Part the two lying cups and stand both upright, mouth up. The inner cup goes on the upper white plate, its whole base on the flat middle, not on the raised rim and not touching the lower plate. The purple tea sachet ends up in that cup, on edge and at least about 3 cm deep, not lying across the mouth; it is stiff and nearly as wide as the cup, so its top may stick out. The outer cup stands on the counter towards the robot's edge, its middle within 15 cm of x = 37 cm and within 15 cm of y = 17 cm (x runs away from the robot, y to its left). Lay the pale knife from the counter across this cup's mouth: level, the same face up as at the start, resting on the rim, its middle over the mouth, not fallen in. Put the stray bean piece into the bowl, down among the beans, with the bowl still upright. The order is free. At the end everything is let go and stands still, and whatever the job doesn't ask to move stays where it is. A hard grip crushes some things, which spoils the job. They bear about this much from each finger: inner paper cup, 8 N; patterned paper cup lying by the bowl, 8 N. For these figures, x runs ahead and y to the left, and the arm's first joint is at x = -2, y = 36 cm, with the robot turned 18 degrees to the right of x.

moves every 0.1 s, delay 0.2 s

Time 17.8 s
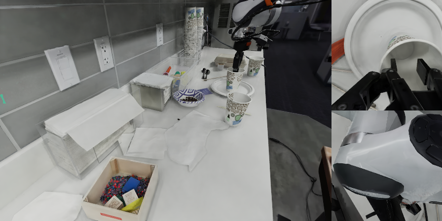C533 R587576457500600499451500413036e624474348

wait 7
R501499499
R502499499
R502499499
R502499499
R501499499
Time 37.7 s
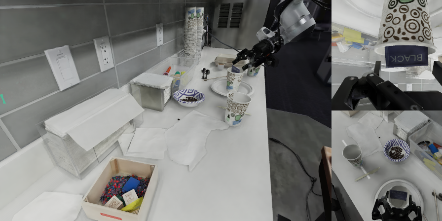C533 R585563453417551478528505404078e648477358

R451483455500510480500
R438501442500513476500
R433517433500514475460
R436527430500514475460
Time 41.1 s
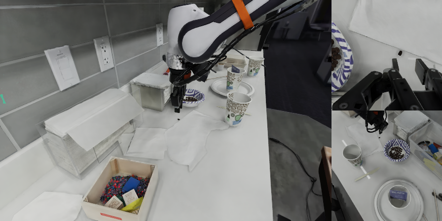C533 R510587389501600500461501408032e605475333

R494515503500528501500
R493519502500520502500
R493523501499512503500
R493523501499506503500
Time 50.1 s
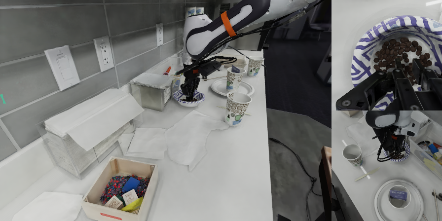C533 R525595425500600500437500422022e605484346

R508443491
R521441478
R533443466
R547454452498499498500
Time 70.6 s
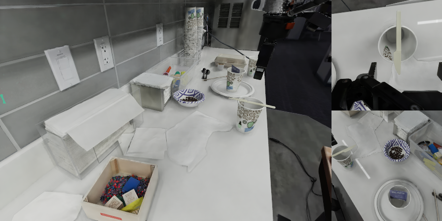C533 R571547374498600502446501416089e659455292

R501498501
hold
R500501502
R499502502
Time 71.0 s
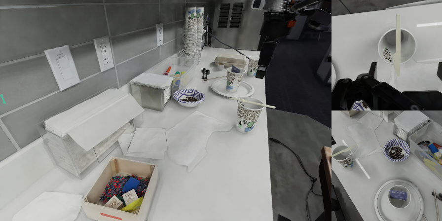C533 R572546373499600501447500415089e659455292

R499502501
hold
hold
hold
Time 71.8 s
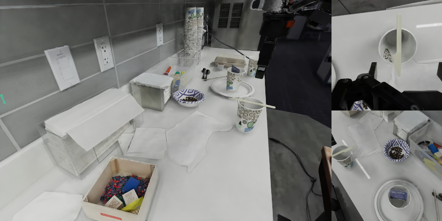C533 R572547374500600500447500415089e658455293

hold
hold
hold
hold
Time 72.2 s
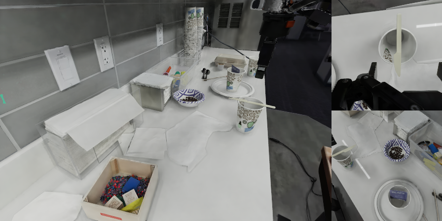C533 R572547374500600500447500415089e658455293

hold
hold
hold
hold
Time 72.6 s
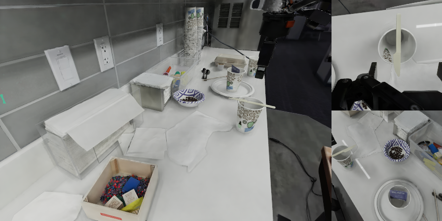C533 R572547373500600500447500415089e658455293

done
